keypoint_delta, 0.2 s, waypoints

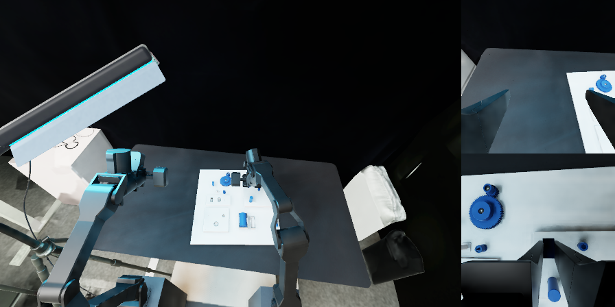R 98 780 499, -8 92 38, 100 9 0, 9. L -289 574 419, 5 63 78, 100 0 -6, 86. Camera 861, 1 75 66, 100 -1 0

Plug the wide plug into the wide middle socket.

R490500496506500501488498501 L500500500504500500495500500
